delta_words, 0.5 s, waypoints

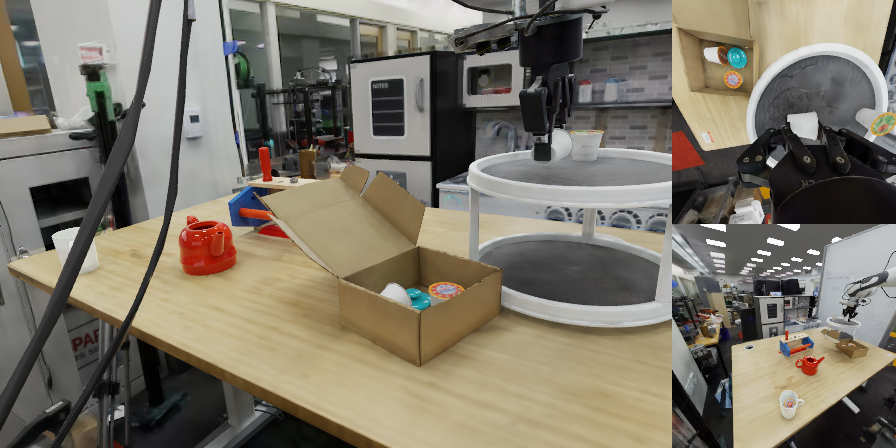R 291 109 621, 8 99 6, 68 -10 72, 44. Camera 326, -2 30 95, 100 8 0

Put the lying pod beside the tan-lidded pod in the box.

R left 113 up 25 near 64 tipnear 10 ccw 22 tipright 1 close 40
